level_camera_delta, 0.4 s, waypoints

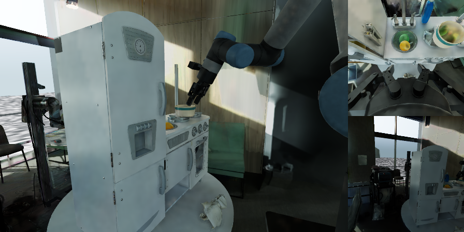R 85 75 774, -40 88 25, 53 0 85, 70. Camera 207, 0 17 98, 100 1 0

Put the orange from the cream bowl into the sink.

R509495496499502499500
